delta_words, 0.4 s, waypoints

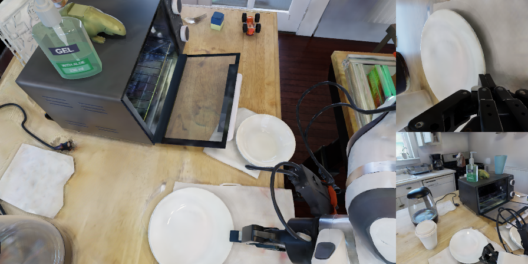R 81 546 46, -74 67 11, 66 74 -11, 3. Camera 574, 1 89 46, 100 -1 0

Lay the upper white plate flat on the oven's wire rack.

R right 1 up 35 away 1 tipaway 0 close 3
